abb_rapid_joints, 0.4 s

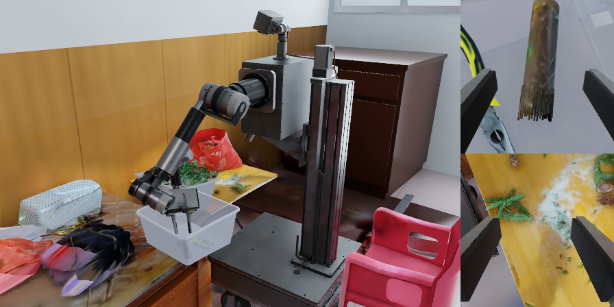R joints 102 -59 -86 -117 64 103 -40, 350 -307 223, 24 50 -83, 90 -43 0, 41. L joints -100 -50 159 -122 -45 117 125, 160 437 74, -47 36 -80, 41 90 16, 51. Camera -795 1445 896, 55 -76 -34, -81 -59 0
T_ROB_R: MoveAbsJ [102.0,-58.7,-85.6,-117.0,64.3,102.6,-40.0], vmax, fine, tool0;
T_ROB_R: g_MoveTo 40.9;
T_ROB_L: MoveAbsJ [-100.3,-49.6,159.3,-121.9,-45.1,116.6,125.0], vmax, fine, tool0;
T_ROB_L: g_MoveTo 51.0;

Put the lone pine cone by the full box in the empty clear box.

T_ROB_R: MoveAbsJ [101.8,-58.9,-85.7,-117.1,64.3,102.5,-39.9], vmax, fine, tool0;
T_ROB_R: g_MoveTo 41.0;
T_ROB_L: MoveAbsJ [-119.3,-49.4,162.6,-122.3,-68.0,115.2,115.5], vmax, fine, tool0;
T_ROB_L: g_MoveTo 49.0;
